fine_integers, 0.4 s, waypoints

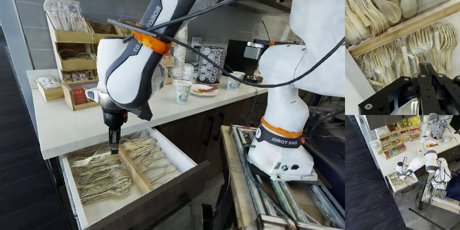R 523 103 -13, 6 1 -100, -40 92 -1, 6. Camera 301 515 361, 9 -89 -46, -98 -15 9
52302,10269,-1261,-6316,30105,18,614

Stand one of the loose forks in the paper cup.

51671,9374,427,-6280,30591,-52,0
